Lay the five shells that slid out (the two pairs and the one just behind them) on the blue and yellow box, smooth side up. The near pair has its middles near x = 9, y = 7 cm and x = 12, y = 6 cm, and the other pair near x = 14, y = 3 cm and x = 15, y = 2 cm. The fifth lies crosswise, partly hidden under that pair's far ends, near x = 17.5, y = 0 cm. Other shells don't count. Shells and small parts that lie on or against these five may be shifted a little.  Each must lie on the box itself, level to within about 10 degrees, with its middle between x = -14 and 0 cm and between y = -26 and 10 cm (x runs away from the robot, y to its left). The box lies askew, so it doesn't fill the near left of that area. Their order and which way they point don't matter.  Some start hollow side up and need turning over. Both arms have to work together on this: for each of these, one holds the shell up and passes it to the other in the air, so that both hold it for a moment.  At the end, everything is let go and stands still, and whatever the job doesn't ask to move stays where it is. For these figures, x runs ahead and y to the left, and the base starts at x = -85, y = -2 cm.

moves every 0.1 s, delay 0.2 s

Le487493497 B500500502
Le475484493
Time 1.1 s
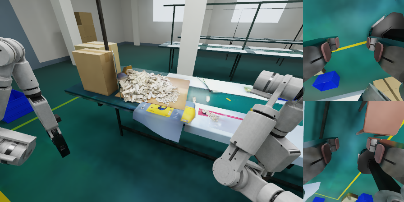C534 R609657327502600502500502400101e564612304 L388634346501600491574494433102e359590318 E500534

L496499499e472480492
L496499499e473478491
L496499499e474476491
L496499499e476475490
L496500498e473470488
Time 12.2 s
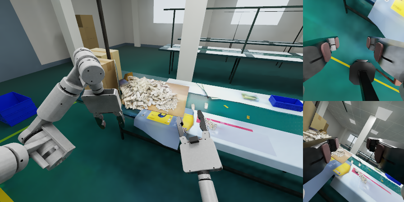C533 R554615384502477597588455487101e578643198 L443636388499597524600501503102e399588326 E500534

hold
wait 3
B505500497
B510501495
B515501492
B518502492
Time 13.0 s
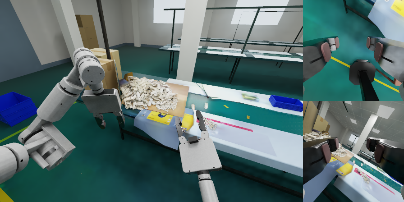C533 R553615384501478598589457489101e578643198 L443636388499597524600501503102e399588327 E500534

B519502490
B519502490
B519502490
B519502489
B519503489
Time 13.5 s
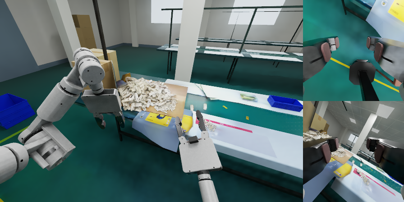C534 R554616381500478598590457490101e581644194 L445637384499597524600501503102e401589322 E500534

B520503489
B520503489
B520502490
B519502490
B519502490
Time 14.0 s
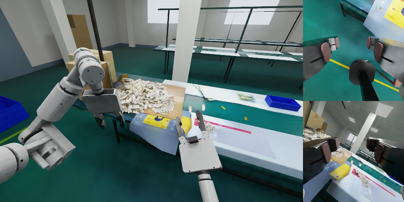C533 R553615386500478598590457491101e582642200 L444635389498597524600501504102e401587327 E500534

B519502489
B519503489
B519503489
B519503489
B519502489
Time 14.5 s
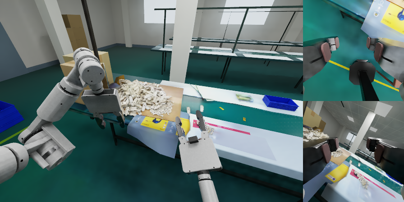C534 R551615387498478598590457492101e582642201 L442636387498597524600501506102e399587325 E500534

B519502489
B519502489
B519502490
B519502490
B519502489
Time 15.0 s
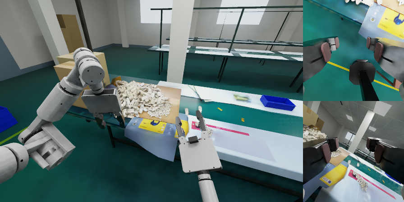C534 R552617387500478598590457490101e580644200 L442638389498597524600501504102e399589327 E500534

B520502489
B520502489
B520502489
B519502489
B519502489
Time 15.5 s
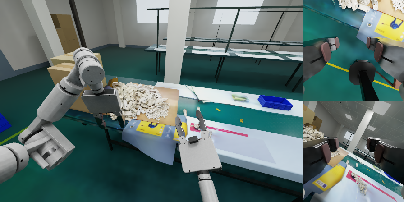C534 R552618385499478598590457491101e581646198 L443639387498597524600501504102e400591324 E500534

B519502490
B519502490
B519502489
B519501489
B519501489
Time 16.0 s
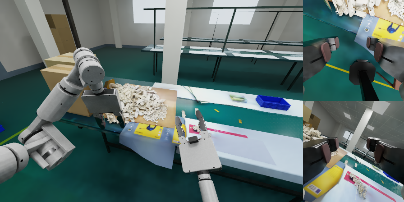C534 R552614383501478598589457490101e578642197 L442635387499597524600501503102e398587325 E500534

B519501489
B520501489
B520501489
B520501490
B519501490
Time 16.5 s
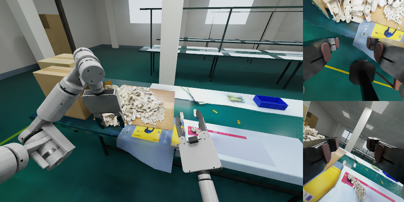C534 R550617380500478598590457491101e579645194 L441638382498597524600501504102e397590320 E500534

B519501489
B519501489
B519501489
B520500489
B520500490
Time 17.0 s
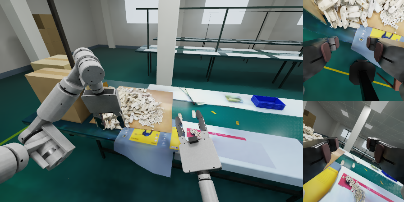C534 R551618384499478598590457491101e581646198 L442639386498597524600501505102e399591323 E500534

B520500490
B519501489
B519501489
B519501489
B519501489
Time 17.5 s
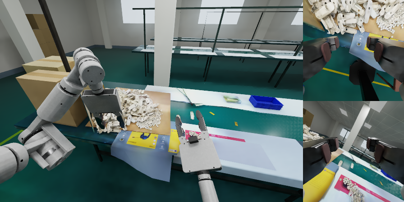C534 R552616386500478598590457490101e580644200 L443637388498597524600501504102e399589327 E500534

B520501489
B520501490
B520501490
B519501489
B519501489
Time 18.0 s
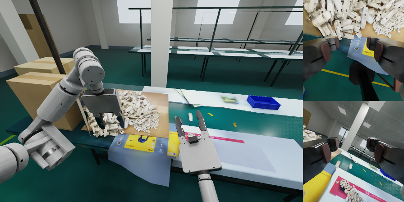C534 R553616386500478598590457490101e581643200 L443637389498597524600501504102e400588327 E500534

B519501489
B519501489
B519501489
B520501489
B520501489
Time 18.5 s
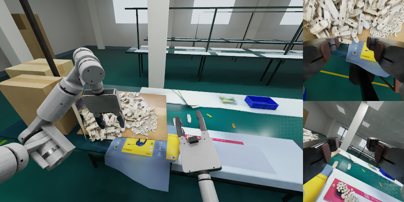C534 R551613387500478598590457490101e578641201 L441634390498597524600501504102e398586328 E500534

B520500490
B519500490
B519501490
B519501489
B519501489
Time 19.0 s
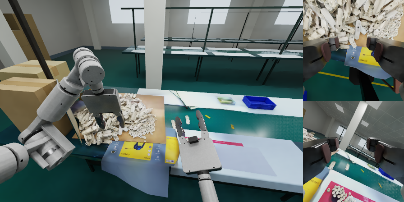C534 R556616387500478598590457490101e583644200 L446637389498597524600501504102e403589328 E500534

B520501489
B520501489
B520501489
B520501489
B519501489
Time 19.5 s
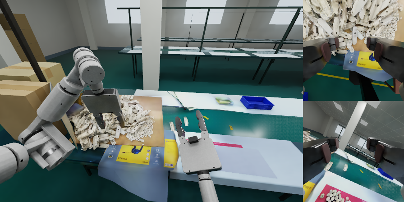C534 R552616387500478598590457490101e579644200 L442637390499597524600501503102e399589328 E500534

B519501489
B519501490
B514500492
B510500495
B505500497
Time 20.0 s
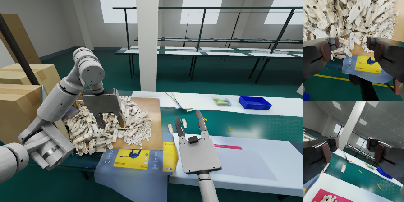C534 R552614385499478598590457491101e581642199 L442635387498597524600501505102e399587324 E500534

hold
hold
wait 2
L494497501499496498500e496499500
L479491505498487493500e485497500
L463483510497477487500e473494500
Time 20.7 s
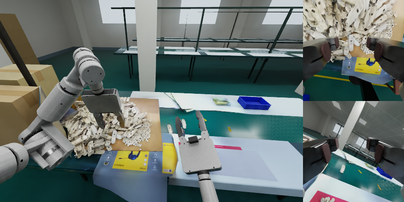C534 R553618384500478598590457490101e581646197 L443639386499597524600500505102e398591324 E500534

L453476512496472483500e467491499
L453472511496472481500e467490498
L461473509497476483500e472491497
L475482506498485490500e482493498
L490493503500494496500e493497499
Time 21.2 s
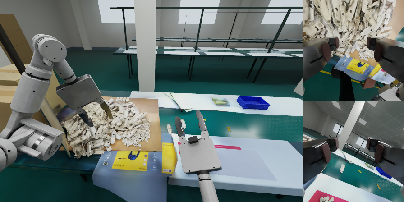C534 R553618384500478598590457490101e581646197 L423629391516597520584476549102e386588324 E500534

L498499501
hold
hold
hold
R498499501e499500501
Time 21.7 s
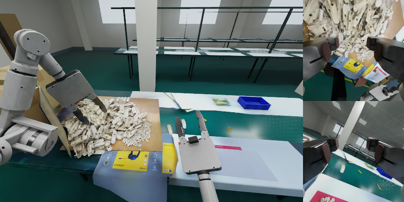C534 R553618384500478598590457490101e581646198 L418625392520596521577471556102e382587323 E500534

R495499503500499502500e499501503
R489499505499497505500e500502505
R484498507499495508500e500503508
R479497508499494510500e500505511
R474496510498493511500e500506514
R468495511498491513500e500507517
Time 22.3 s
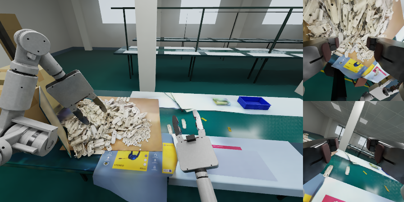C534 R547618386496479598594465496101e581647200 L418625392520596521577471556102e382587323 E500534

R464493512497490515500e500507520
R459492512496489516500e500507523
R455492510496488517500e500507524
R452491509495487518500e500507526
R448491508494486518500e499506528
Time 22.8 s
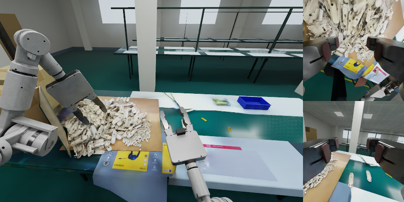C534 R528615392484482597599493515101e581651211 L418625392520596521577471556102e382587323 E500534

R445491505492486518500e499505530
R443491503491486518500e499504532
R443491501490486517500e501504536
R442490497489485516500e501502536
R442492494488485516500e500501535
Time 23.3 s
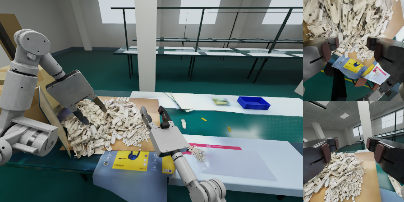C534 R498613395463488592586532539101e580654227 L418625392520596521577471556102e382587323 E500534

R444495492487486515500e500499536
R445498489486487513500e501498537
R448499486485488512500e501496537
R451501484485488510500e501494537
R455504484484489509500e500493536
